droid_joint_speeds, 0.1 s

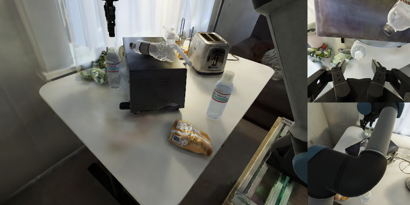R joints -178 -52 53 -91 -88 122, 746 172 268, 1 3 -100, -87 50 1, 58. Camera 138 570 476, 52 -59 -62, -72 -69 6

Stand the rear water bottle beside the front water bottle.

[-0.02, -0.01, 0.02, -0.02, 0.04, -0.03, 0.32]
